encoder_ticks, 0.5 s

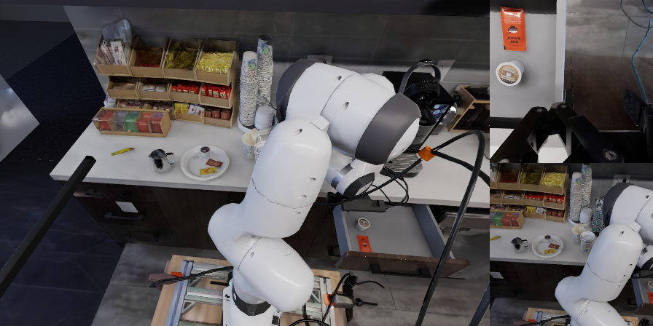R joints -39 16 -3 -144 8 162 -54, 343 -311 23, 3 0 -100, -7 100 0, 60. Camera -204 2 852, 67 8 -74, 12 -99 0
1607,2230,2016,405,2138,3891,1438,60

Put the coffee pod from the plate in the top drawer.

1696,2127,2008,336,2072,3851,1577,65
